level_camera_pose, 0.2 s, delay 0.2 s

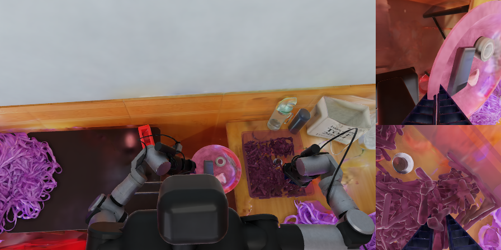R 463 1259 297, 1 100 9, 74 6 -67, 20. L 30 1249 329, 56 83 8, 82 -56 11, 4. Camera 1331, 0 91 42, 100 0 0
R616815324501600509574506433020 L508812332556583508582444511004

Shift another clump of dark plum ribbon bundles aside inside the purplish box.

R616815324501600509574505433058 L507812332556583508582444511000
